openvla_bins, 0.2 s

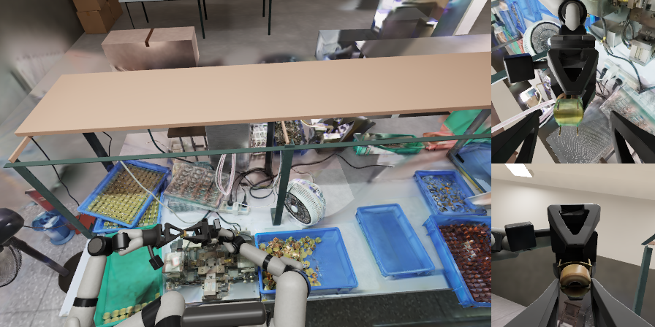R -232 273 989, -75 -9 -65, -25 -87 42, 27. L -259 269 967, 75 9 66, -62 47 63, 62. Camera 1288, -3 -67 -74

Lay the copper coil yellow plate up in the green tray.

124 127 125 129 128 128 47 128 128 128 128 128 128 179
